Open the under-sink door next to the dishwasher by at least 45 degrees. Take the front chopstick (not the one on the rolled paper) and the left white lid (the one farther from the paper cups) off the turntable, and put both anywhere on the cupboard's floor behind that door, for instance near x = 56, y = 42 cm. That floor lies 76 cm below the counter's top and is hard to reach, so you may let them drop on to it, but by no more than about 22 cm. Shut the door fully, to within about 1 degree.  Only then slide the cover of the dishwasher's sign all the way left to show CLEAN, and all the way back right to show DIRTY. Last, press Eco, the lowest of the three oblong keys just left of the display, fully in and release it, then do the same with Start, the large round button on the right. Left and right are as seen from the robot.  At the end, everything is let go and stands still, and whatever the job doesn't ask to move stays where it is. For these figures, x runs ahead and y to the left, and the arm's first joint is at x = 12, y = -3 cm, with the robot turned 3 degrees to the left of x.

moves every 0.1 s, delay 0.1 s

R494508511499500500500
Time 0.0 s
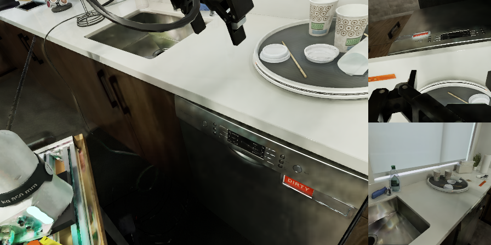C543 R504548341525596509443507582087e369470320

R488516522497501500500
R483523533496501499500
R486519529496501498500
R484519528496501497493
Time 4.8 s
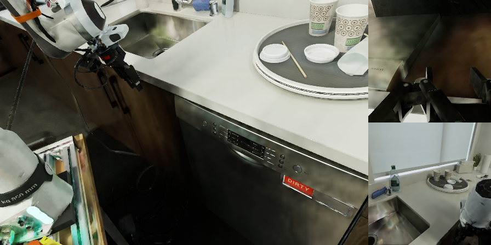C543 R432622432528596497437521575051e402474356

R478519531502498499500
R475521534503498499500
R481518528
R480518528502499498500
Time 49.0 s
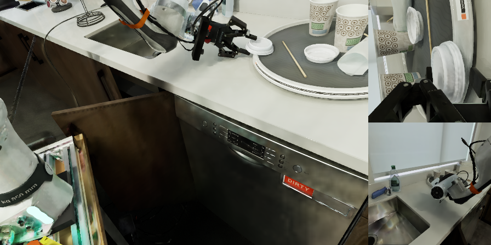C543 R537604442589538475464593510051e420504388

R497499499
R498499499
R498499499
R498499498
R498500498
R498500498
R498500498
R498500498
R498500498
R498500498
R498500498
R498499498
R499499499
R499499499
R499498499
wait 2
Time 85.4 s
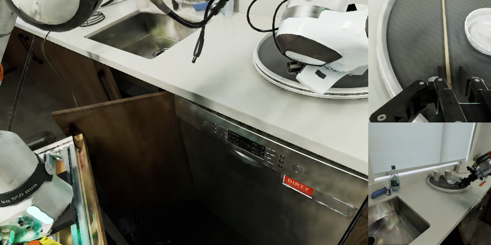C543 R563608403501567574600500498023e455513341

R499501498
R499501499499500500478
R500501499499500500478
R500501499499500500482
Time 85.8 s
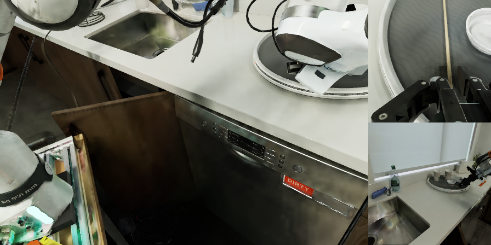C543 R563608403501567574600500498019e455512341

R501501499499499500492
hold
hold
hold
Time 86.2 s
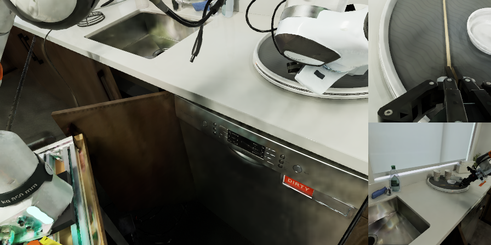C543 R563608402501567574600500498004e455512341

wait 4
R496492500
R491483500
R475469503498495500497
R461456506497491500497
R452453509496487500497
R446456511496485501497
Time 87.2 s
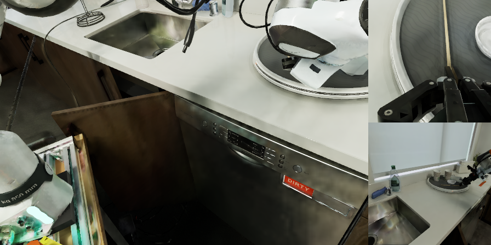C543 R558603403499568573600499503004e452507342

R445463510496485501497
R456474506497488501497
R456480506497488501497
R455482506497486501497
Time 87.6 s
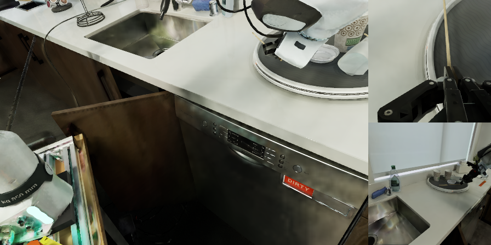C543 R544595407490571570599499516004e444497343

R451482509496484501497
R460483508497487501497
R459483509497487501497
R456483510497485501497
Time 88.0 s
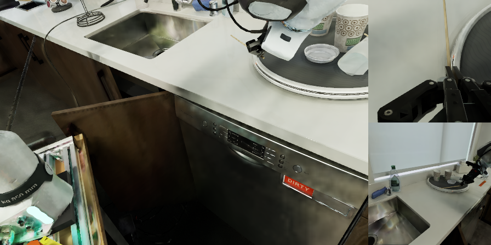C543 R533593410481573566596500528004e440492344

R453484510496484501497
R461485509497487501497
R465486509497488501497
R469487507498489501497
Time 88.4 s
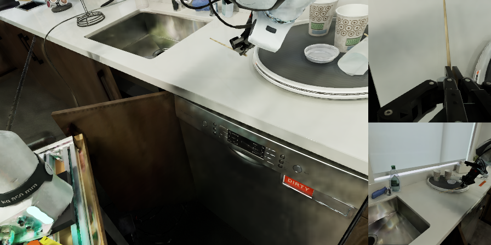C543 R521591413472575560591501541004e435488345

R472489505498490500497
R476489505498492500497
R480489504498493500497
R483488503498494501497
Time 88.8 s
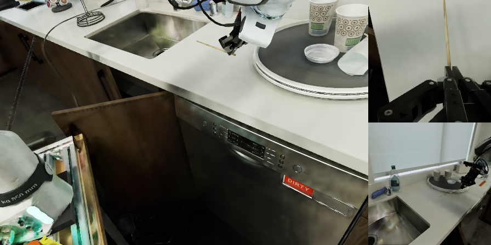C543 R513591415467576556588502548004e433486346

R486488503499494501497
R488489502499495501497
R489489502499495501497
R488489502499495501497
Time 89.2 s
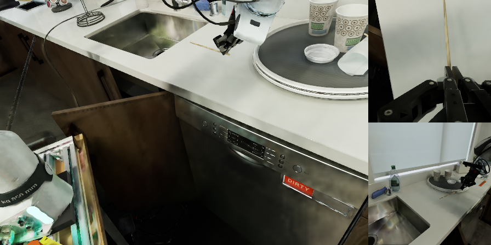C543 R510591415465576554586503552004e431485346

R490489502499496500497
R493489502499497500497
R496489501
R498489500
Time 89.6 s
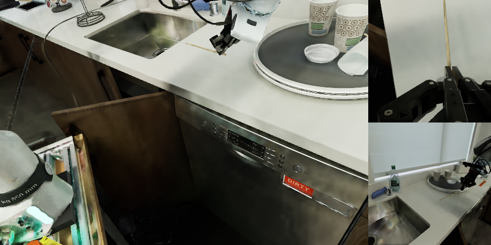C543 R507590416464577553584503554004e430485346

R499490500
R499490500
R499491500
R500493500
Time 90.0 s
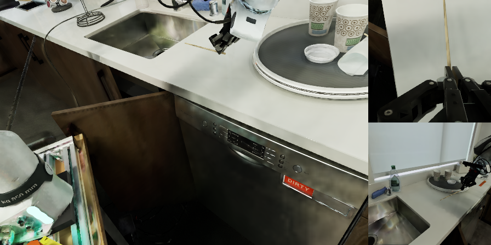C543 R507589416464577552584503554004e430484346

R501495500
R502498500
R502500501
R503500501
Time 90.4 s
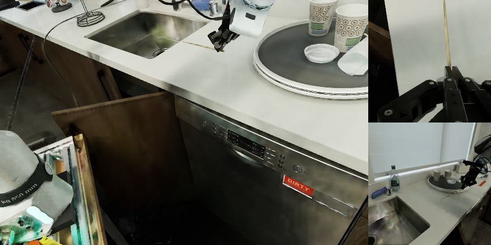C543 R506588416463577552583503555004e429483346

R503500501
R503501501
R503501500
R502502500
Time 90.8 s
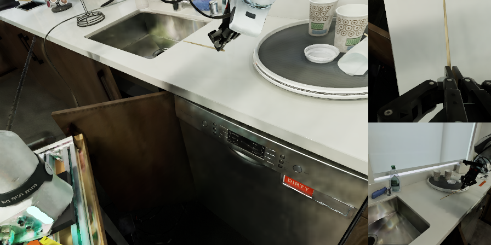C543 R506587416463577552584503555004e429484346

R502502500
R501502501
R501502501
hold
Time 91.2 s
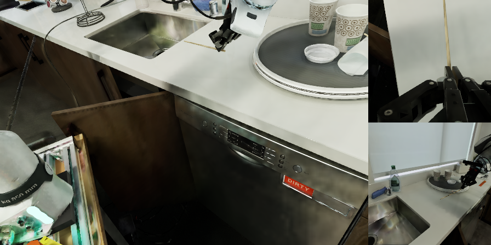C543 R507588416463577552584503555004e429484346

hold
hold
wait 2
R485500505498495500497
R471500509497490500497
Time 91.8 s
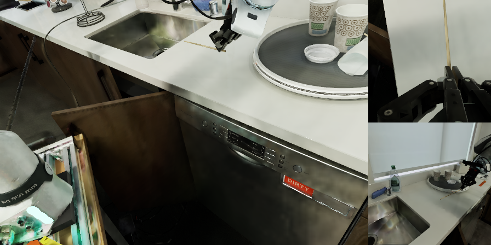C543 R507588416463577552583504555004e430484346

R458500514496487500497
R463500513496489499497
R459500512496488498497
R454501510495487498497
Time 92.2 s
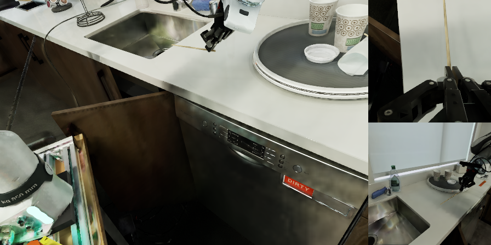C543 R499589420456578545577506564004e428484348

R449502510494486498497
R457501507495489498497
R456502508495489497497
R454503507495489497497
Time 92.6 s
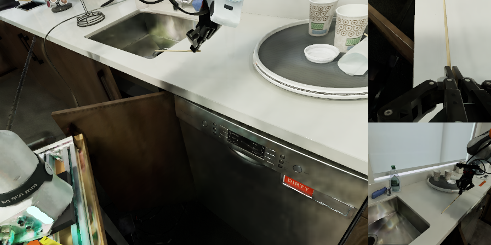C543 R487590424451580535568509573004e425482350

R450505508494487497497
R458504506495490497497
R457506506495490496497
R456507506495489496497
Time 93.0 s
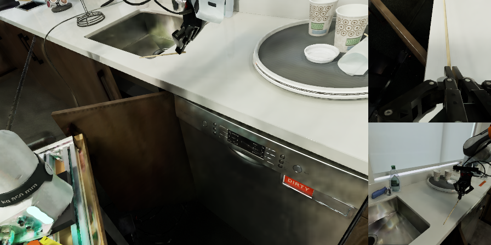C543 R475591428448582524558513581004e421481352

R453509507495488495497
R461508506496491495497
R460510507496491494497
R460512506496491493497
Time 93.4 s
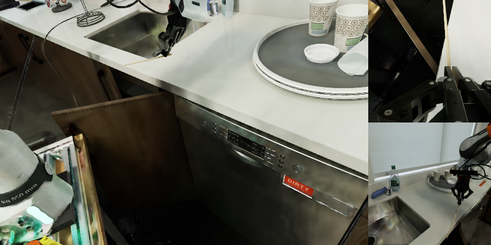C543 R463593431447584514548516586004e418479354

R456514506495489492497
R463511504496491493497
R461512504497491492497
R461514503497491492497
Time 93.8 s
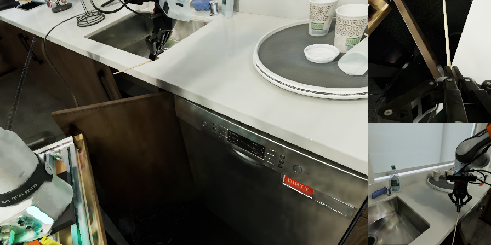C543 R452597434449586504539519590004e415478356

R457517503497490491497
R464514502498492492497
R463515502498491491497
R463517500498490490497
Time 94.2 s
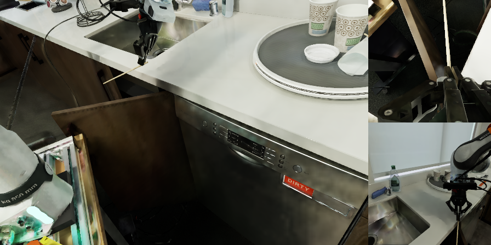C543 R441601436453588496530520593004e411478358

R459519500498489489497
R465516499499492491497
R464518499499491490497
R465520499500491489497
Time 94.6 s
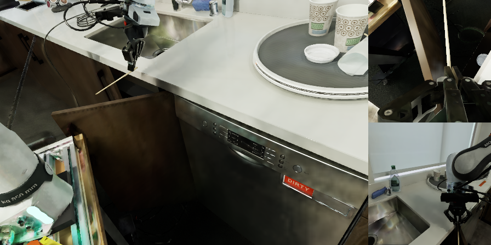C543 R430606438460591488521522595004e408477360

R462523499499489488497
R468519498500491490497
R468522499500491490497
R469525500501491489497
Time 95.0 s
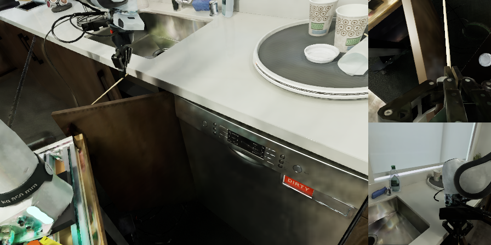C543 R421611439468593483514522596004e405477362

R467530501500489488497
R472527501501491491497
R471530503501491491497
R473534504501491491497
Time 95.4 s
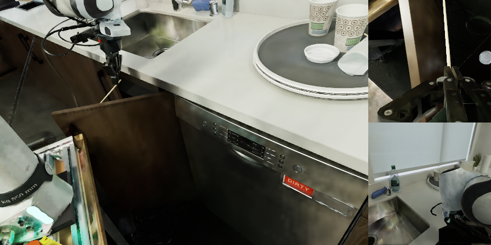C543 R411619439481596479506522597004e403478365

R472538505501489490497
R475532504501491492497
R476535506501491493497
R479538507502491492497
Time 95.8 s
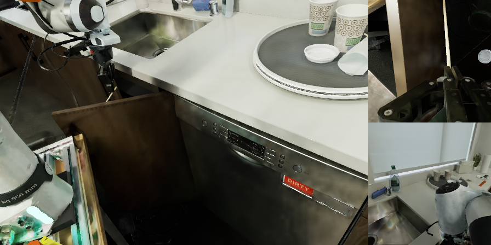C543 R404628441491597477498523597004e403481371

R480543509502489491497
R483536508501491493497
R484538511501491494497
R487540515502491494497
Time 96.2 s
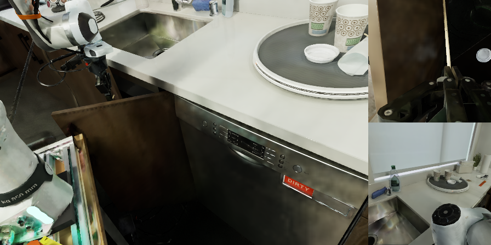C543 R398638442501597477491523597004e402486379

R488545518502490494497
R489538515502492495497
R490540516502492496497
R493542518502491495497
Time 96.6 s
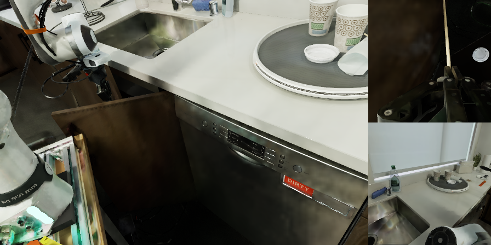C543 R395649446509597478484523596004e401493388

R494546520503490495497
R494539516502492496497
R494541517502491496497
R497542520503491496497
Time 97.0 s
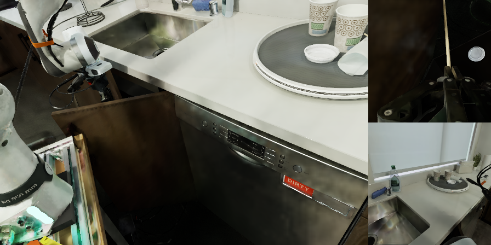C543 R394658450514597479478523595004e399501395

R498545523504490495497
R498538519503492496497
R499540520503491496497
R500541523504490496497
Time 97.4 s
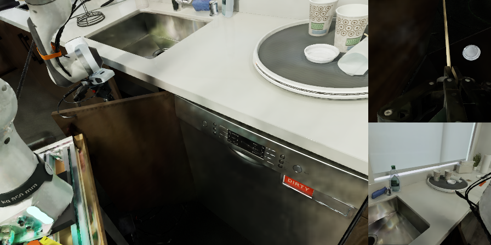C543 R394671455520596482471523593004e395511402

R502544526505489496497
R501537521504491497497
R502538522504491497497
R504539525505491496497
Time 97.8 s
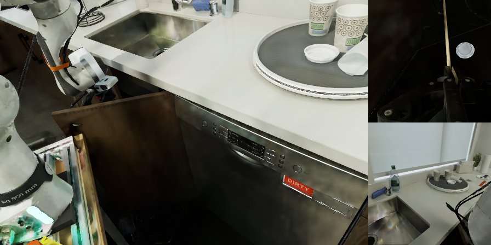C543 R395682460525596486465522591004e392521407

R506542529506489496497
R504535524505491496497
R505536526505490496497
R506536529506490496497
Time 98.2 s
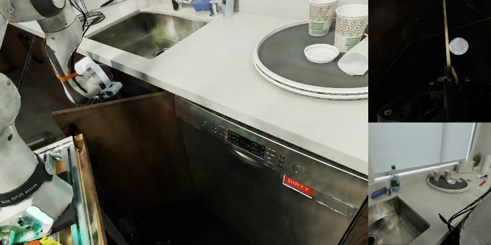C543 R397692466529595491459521589004e389532411

R509539533507489495497
R506532527507490496497
R508533529507490496497
R509533532508489496497
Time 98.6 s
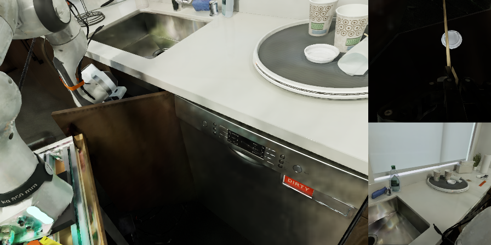C543 R401701473533594497454519587004e387543413

R511535536509488495497
R508529531508490496497
R509530532509489495497
R510529536509488494497
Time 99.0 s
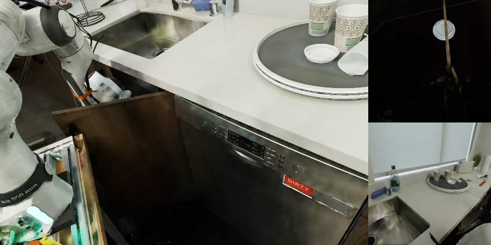C543 R405709479537593505449516585004e385553413

R512529539510488494497
R508524534509489495497
R506522532509490496497
R504518529508490496497
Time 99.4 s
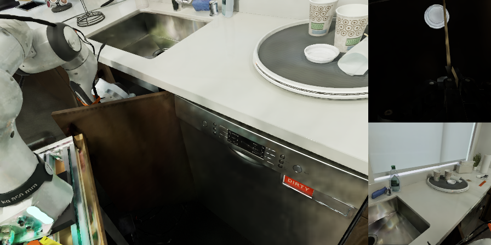C543 R410717487541590514444513582004e384566411

R503515528508491496497
R501512525507491497497
R498508520506492498497
R497506518505493498497
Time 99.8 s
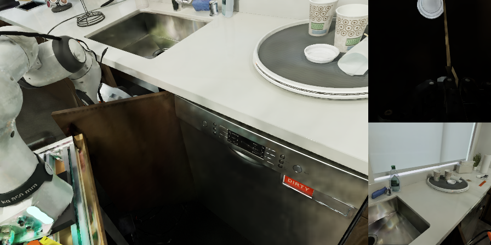C543 R413721493544588521441510580004e384575409

R497505516505493498497
R497504516504493498497
R496504515504493498497
R496504514504494498497
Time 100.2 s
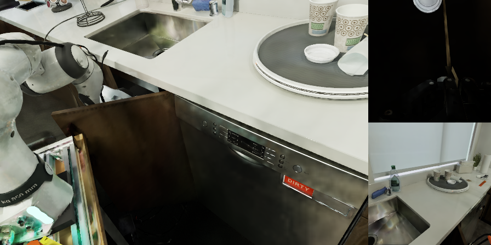C543 R414723495545586524439509579004e385579408

R497504514504494498497e504516493
R496503512503494499497e504512494
R496502509502495500497
R496501506501497500532
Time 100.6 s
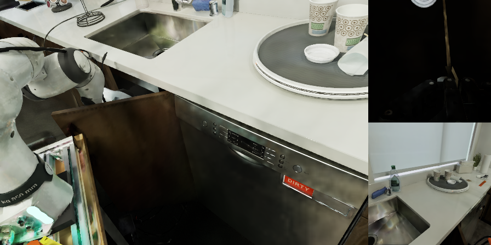C543 R415724498545585528437508577004e386583406

R495501505501497500532
R494500504501497500528
R494500503500497500519
R495500502500497500510
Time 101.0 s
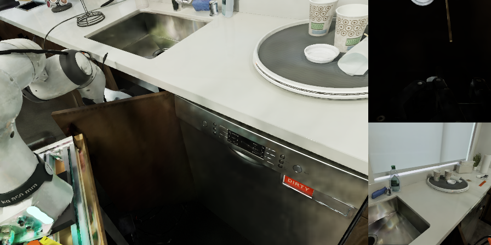C543 R415724499545584529436507577031e386584406

R495500502
R496500501
R496500501
R497500500
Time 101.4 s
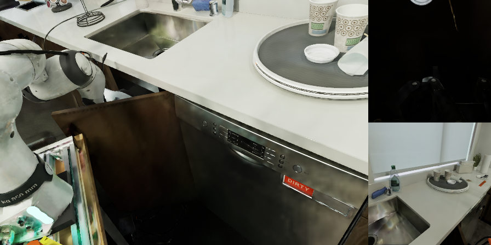C543 R414724500545584530435507576036e386584405

hold
hold
hold
R502500499
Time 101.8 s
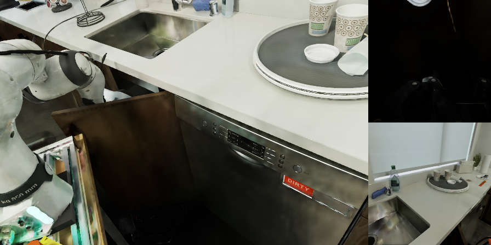C543 R413724500544584531435507575036e386584405

R502500499
hold
hold
hold
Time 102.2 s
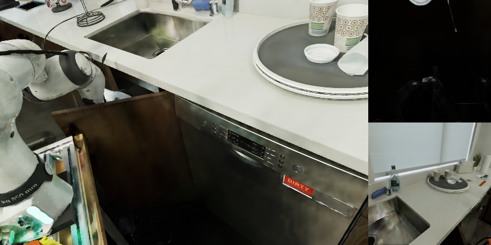C543 R414724500544584531434507575036e386584406

hold
R496496494498501502500
R491492488496502503500
R484484476491504505500
R477475466487506507500
R469461454483507509492
R465451443479508510492
